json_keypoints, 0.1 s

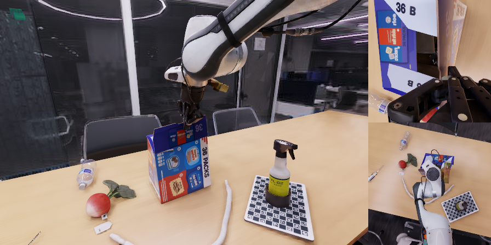R 630 188 305, 29 1 -96, -94 -16 -29, 0. Camera 70 440 512, 88 -38 -30, -40 -92 -2
{"arm": {"points": [595.3, 187.0, 419.7, 639.9, 189.5, 307.9, 620.9, 186.4, 302.0]}}

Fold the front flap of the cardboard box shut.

{"arm": {"points": [657.4, 200.1, 410.2, 695.7, 206.7, 296.3, 676.4, 203.3, 291.4]}}
